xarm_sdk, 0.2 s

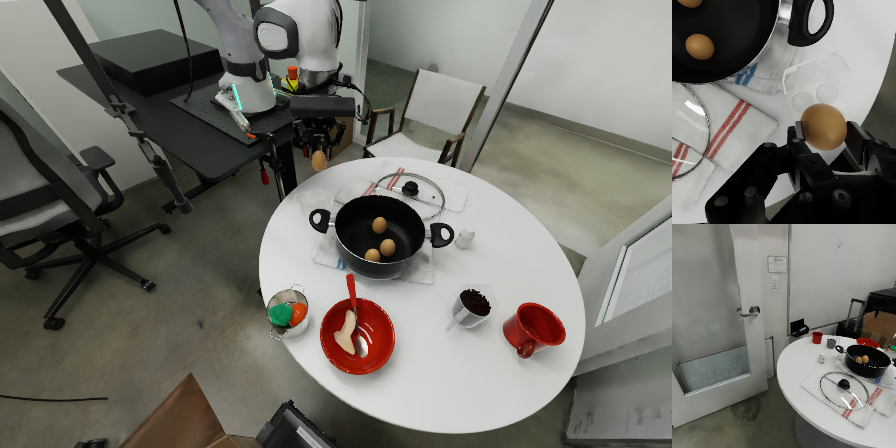R 371 -101 224, 3 -10 -99, -77 -63 4, 39. Camera 775 -556 631, -40 53 -75, 79 61 1
arm.set_servo_cartesian([371.3, -101.1, 223.8, 177.9, -5.7, -50.6])
arm.set_gripper_position(396)

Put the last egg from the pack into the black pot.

arm.set_servo_cartesian([401.2, -101.3, 222.3, 177.8, -4.2, -51.7])
arm.set_gripper_position(2)
